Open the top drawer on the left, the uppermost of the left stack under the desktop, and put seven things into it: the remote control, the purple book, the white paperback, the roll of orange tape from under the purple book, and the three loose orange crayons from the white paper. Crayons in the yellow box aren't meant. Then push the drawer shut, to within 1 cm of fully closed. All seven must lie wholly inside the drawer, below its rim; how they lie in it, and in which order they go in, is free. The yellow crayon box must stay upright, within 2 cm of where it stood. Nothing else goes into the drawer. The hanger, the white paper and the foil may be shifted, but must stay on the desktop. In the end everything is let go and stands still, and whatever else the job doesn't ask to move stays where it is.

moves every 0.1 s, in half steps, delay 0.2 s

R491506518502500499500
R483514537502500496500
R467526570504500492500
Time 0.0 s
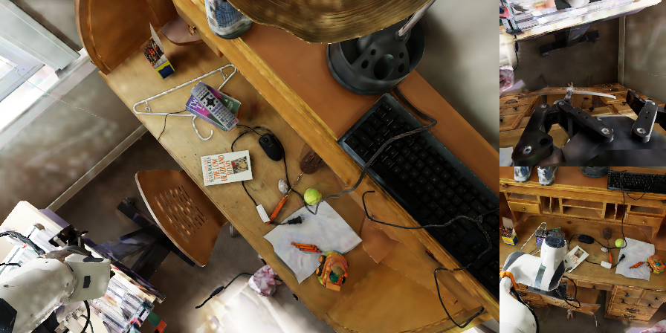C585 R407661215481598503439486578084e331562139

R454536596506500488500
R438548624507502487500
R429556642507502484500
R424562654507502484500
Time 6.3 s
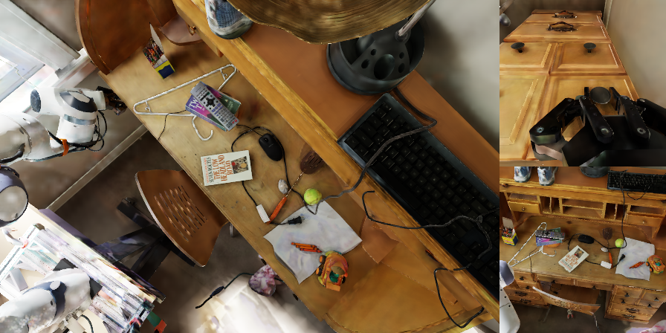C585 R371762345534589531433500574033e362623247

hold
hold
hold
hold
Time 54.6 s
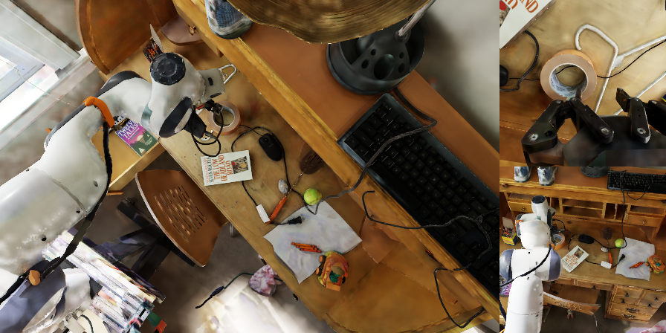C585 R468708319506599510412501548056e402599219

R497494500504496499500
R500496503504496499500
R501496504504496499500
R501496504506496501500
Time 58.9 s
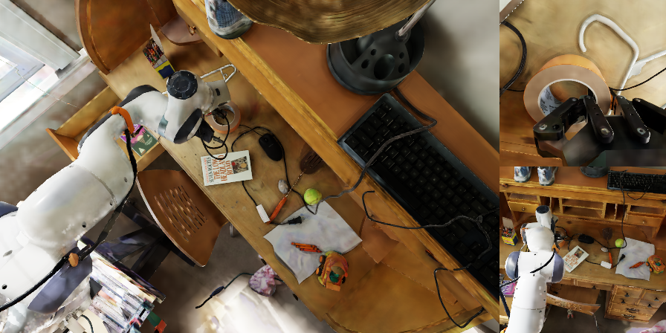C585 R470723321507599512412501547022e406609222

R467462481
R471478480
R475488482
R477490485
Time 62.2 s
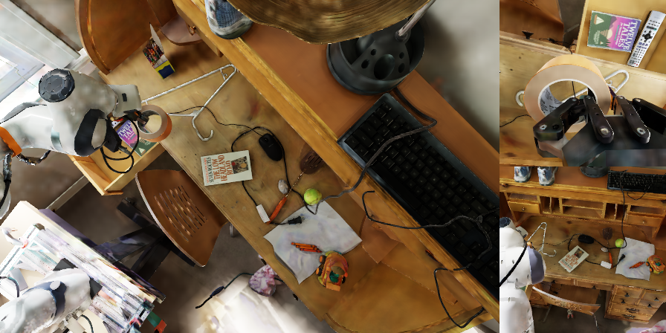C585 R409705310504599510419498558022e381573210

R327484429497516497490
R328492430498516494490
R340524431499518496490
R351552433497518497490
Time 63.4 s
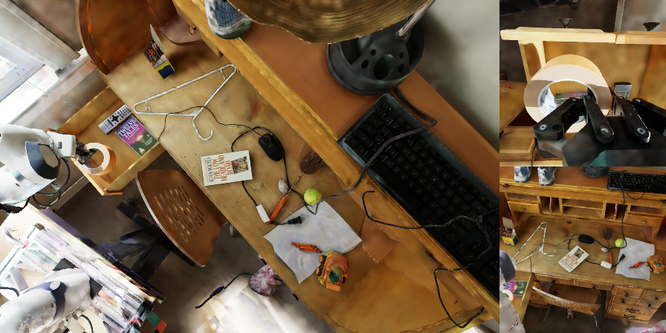C585 R353738286505600506432499573022e362578223

R515620509
R513600510
R514576512503498495490
R514556512503498495490
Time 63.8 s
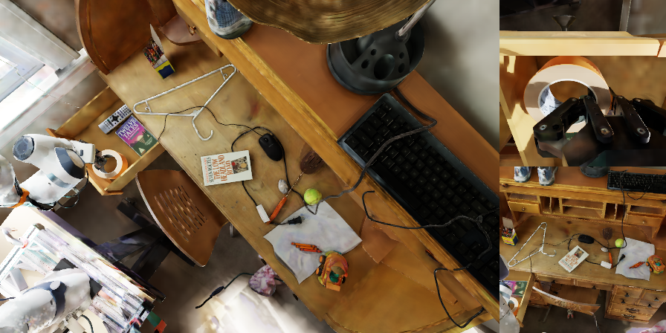C585 R353758284504600504433499574022e359593236

R514536512
R512520511
R512508511
R512504508
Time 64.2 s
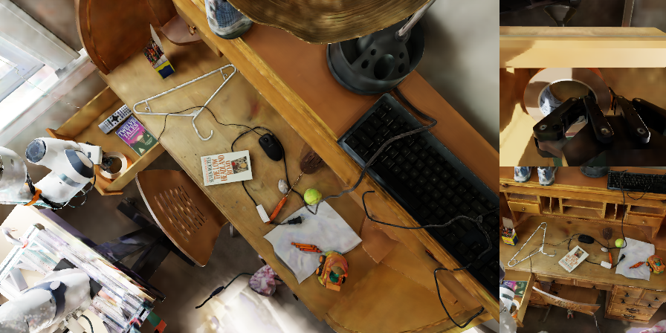C585 R353766284504600505433499574022e356601240

R513502507
R512504506
R509504505
R505504503
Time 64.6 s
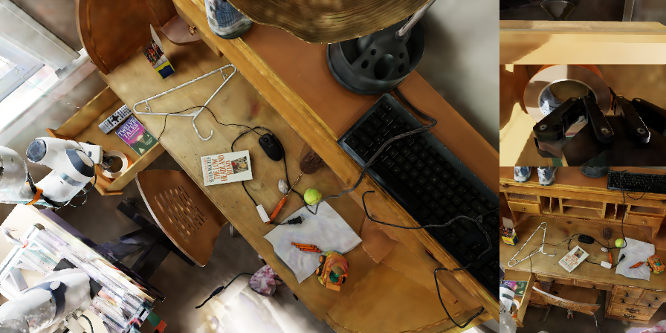C585 R354766285505600506433499574022e355602241

R501504502
hold
hold
hold
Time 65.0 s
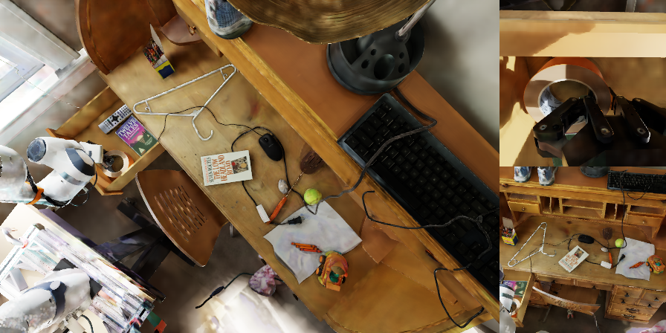C585 R355767285507600506433500574022e354602241

hold
hold
R500498500500500500519
R500498500500500500519
R500498500500500500519
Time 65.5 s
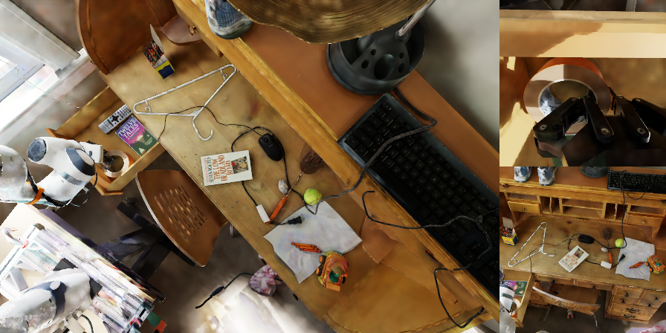C585 R355767285507600506433500574022e354602241

R500498497500500500512
hold
hold
hold
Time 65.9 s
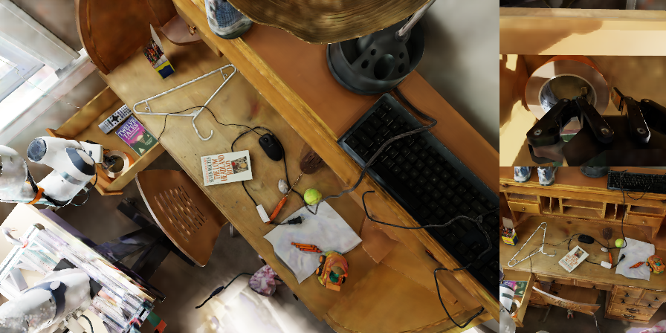C585 R355767285507600506432500574041e354602241

R499500496
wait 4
R499482496
R500462497
R500424497
R500390497
R505350493
R512320490
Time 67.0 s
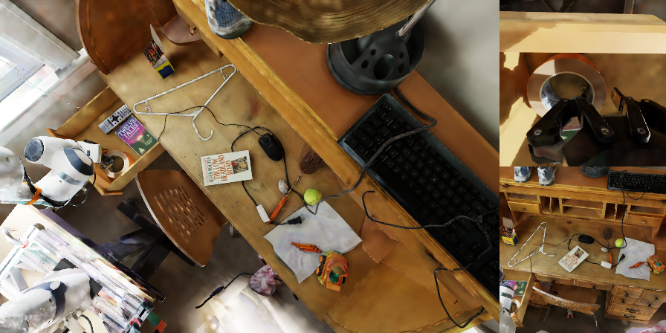C585 R354763286506600507432499574041e355598239

R543306486493502498500
R571304479492504496500
R612330474489508493493
R639356468489510493493
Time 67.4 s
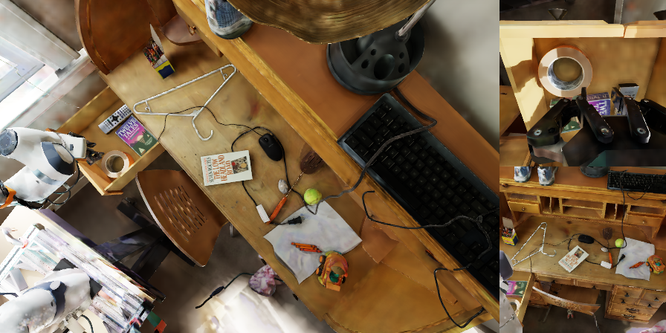C585 R355741289505600508435498576041e363582226

R654382468487512493490
R660398472486512496495
R659412475486512496491
R659420480487514497495
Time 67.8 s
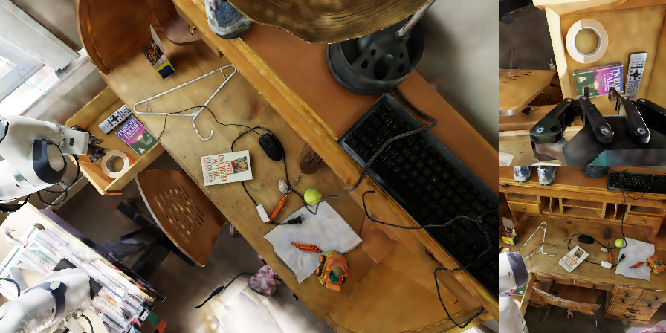C585 R380718287510599504442503582029e370568208

R662432485486514498492
R665442488486514498500
R671458486487514500494
R675472485487516500500
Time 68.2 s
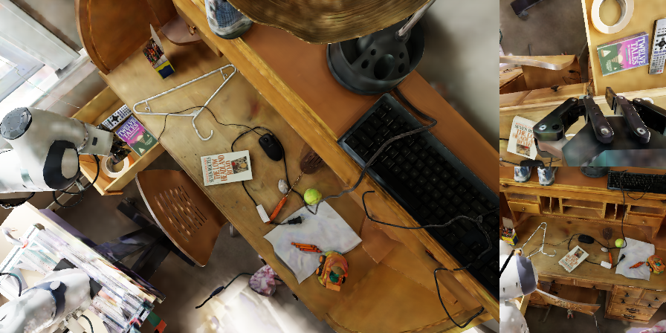C585 R405707284514599499451508587020e373565201

R675490482488516502494
R675506485487516503500
R677522484487516503495
R678532485487514503500
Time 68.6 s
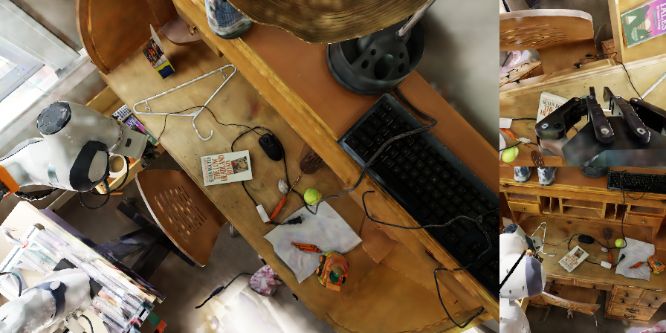C585 R433703280518598493461513591013e379567200

R681536485487514503495
R682538484487514503500
R685538484488514502494
R685538484488512502500
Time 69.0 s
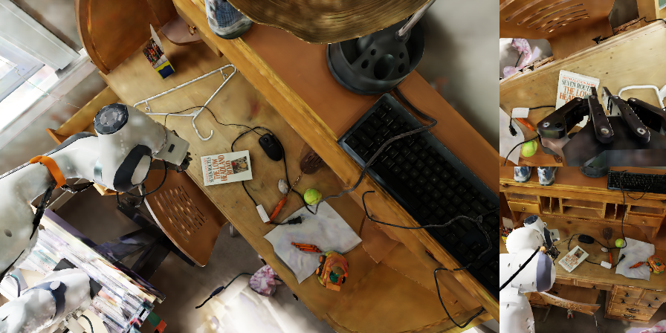C585 R459706275518597487471518594007e389574204

R676538486488512502500
R668536488490512503500
R647534495491510505500
R631532497491508505500
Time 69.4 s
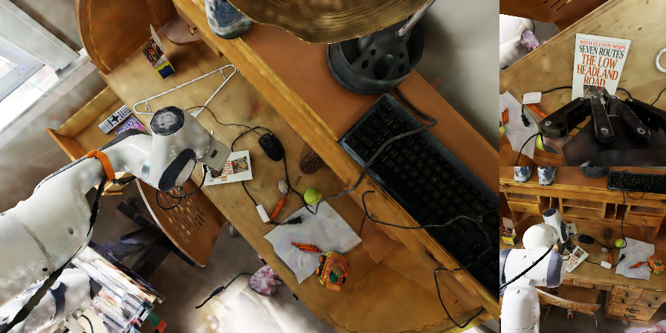C585 R485709270520596482481522596005e400585208

R605528500494506505490
R585524504495504507495
R567522503496502508500
R555518502496502508500
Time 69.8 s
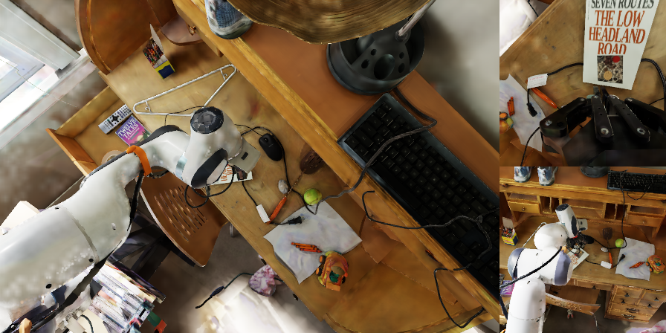C585 R502712268521595478487525596000e407595210

R538514503499500508500
R521512504500498510500
R510510502500498510500
R504508502499498511500
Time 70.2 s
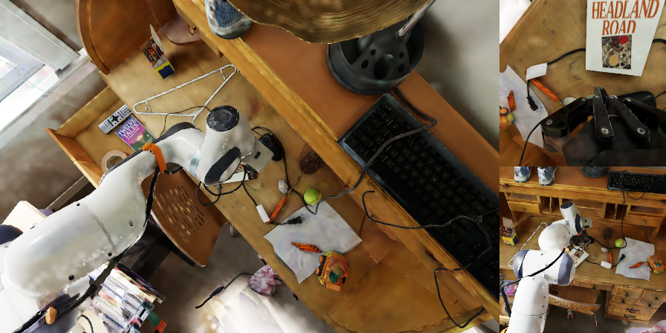C585 R508713268521595476488527596000e410601212

R501508502499498511500
R500508503500498510500
R501508504502498509500
R501506504502498506500
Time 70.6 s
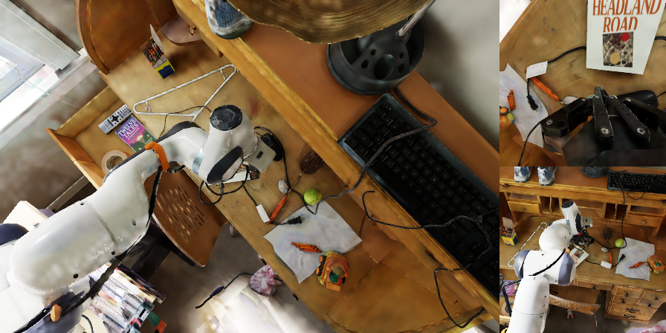C585 R509713268520595475488527595000e411603212

hold
hold
hold
R496498501
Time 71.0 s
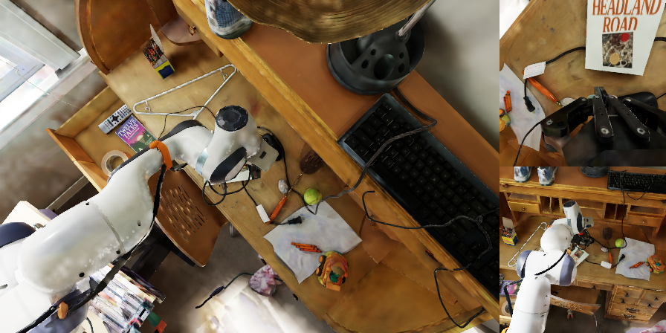C585 R509715268518595476487526596000e412604212

hold
hold
R497498497
R497498497
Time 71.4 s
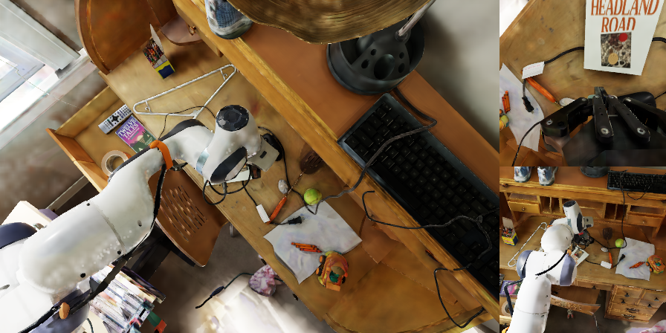C585 R509715268517596477486526596000e413605212

R497498497
R497498497
R500516497
R503534497
R504564499500502500500
R508586501
R505584503
R502574509503504495500
R485546507503508495500
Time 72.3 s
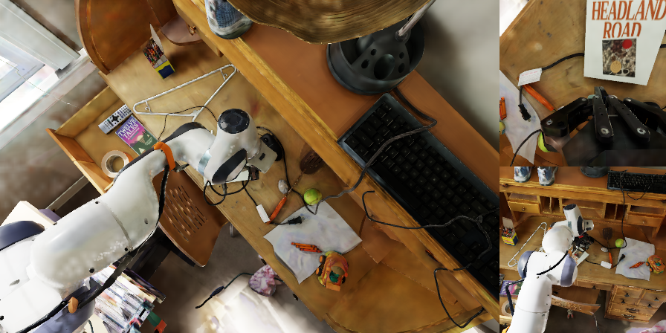C585 R507722267515596475486527595000e413608212

R471522503502510493500
R452506498502514493500
R435500493502516493500
R425494486501516494500
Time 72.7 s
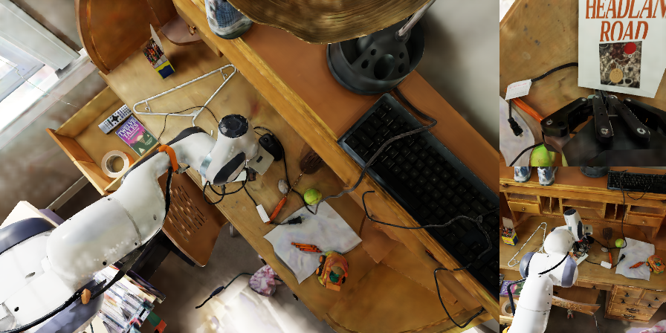C585 R505730267514596476489526596000e414611213

R418492481499516496500
R416492478498516494500
R416494475499516493500
R417494474499516493500
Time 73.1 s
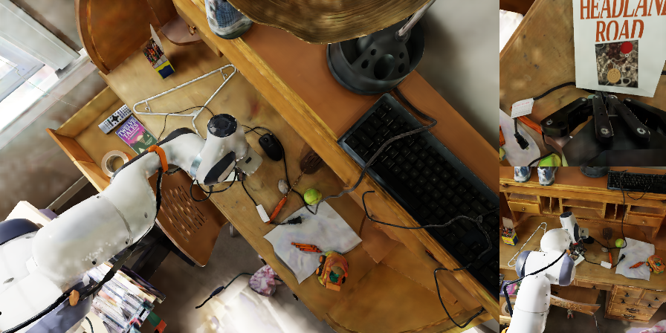C585 R496730267512596475496526597000e412605213

R418496471499516493500
R428498471498514494500
R439500472499512496500
R460500479501508494500
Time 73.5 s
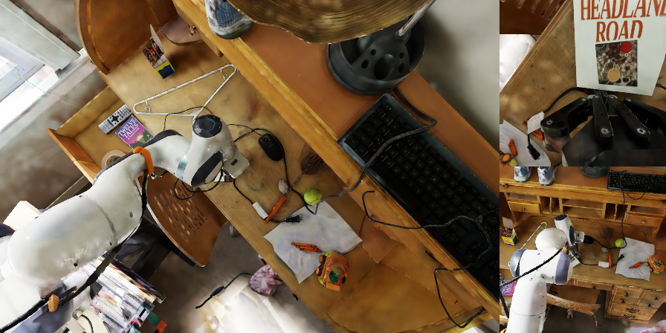C585 R485729265510596474504526596000e408599213

R479496484501504494500
R490494488501502492500
R495492491501502492500
R497494493501502492500
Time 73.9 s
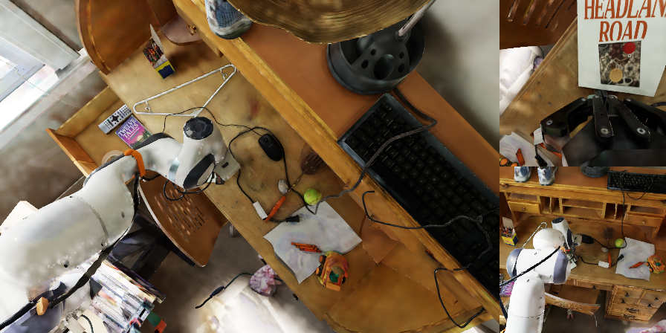C585 R481730263509596473506527596000e406596213

R497494493499502493500
R498494494501502494500
R499494496
R500496497
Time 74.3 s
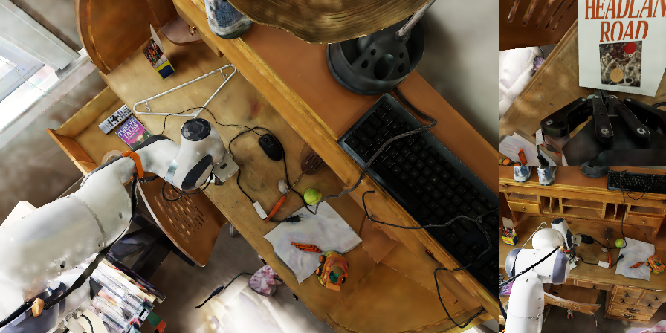C585 R480730263510596473507526596000e405595213

hold
hold
hold
hold
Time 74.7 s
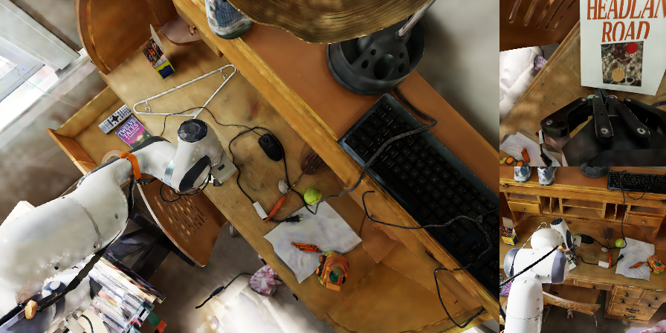C585 R480729262511596473508526596000e404593212

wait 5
R504484502
R506464501
R497440503496488498514
R487422503490478498500
R462432500483460498511
R438448499478446498500
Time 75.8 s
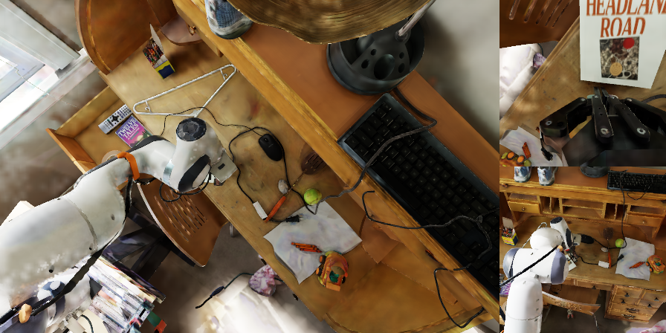C585 R481725263514596474507525597007e403591212

R422468496475436497508
R417480495472432497508
R419486496475430497518
R425486496475430497509
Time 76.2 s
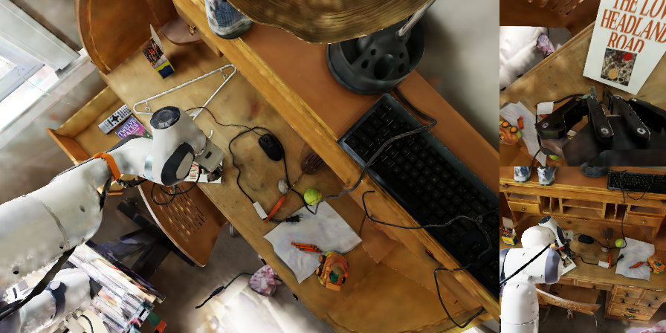C585 R475718265525592470484535592018e397586212

R429484495476430496518
R432482496475430494509
R432482496475428494518
R431482497475428494509
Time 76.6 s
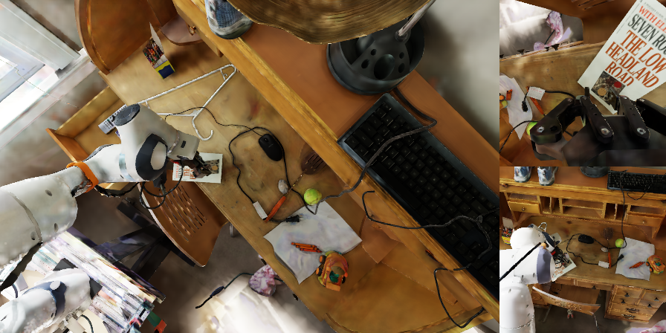C585 R464718267539587469456547576036e391581213

R431484497476430496518
R432486496476430496510
R435490493476434496517
R437494492478436495509
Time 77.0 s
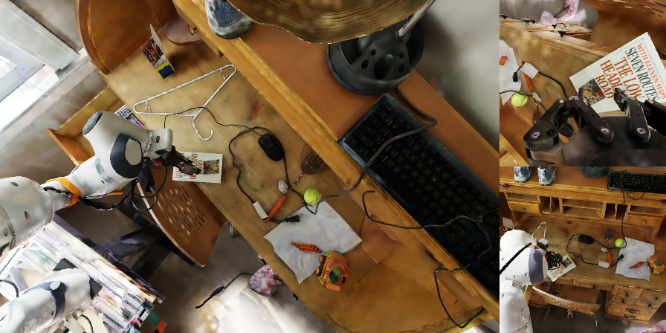C585 R453717269554581477433558547059e384577212

R442502488482444497516
R446508484485450497508
R454520475489462499513
R461528470494472499506
